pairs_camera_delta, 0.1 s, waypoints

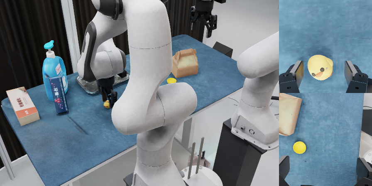R 268 -265 1314, 1 81 59, 56 49 -67, 85. L -142 39 1352, 1 79 61, 59 48 -64, 53. Camera 890, 0 -79 -61

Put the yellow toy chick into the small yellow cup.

L: position x=-2 y=+5 z=+10 rotation rx=-0.1 ry=-0.7 rz=-0.5 grip=-10
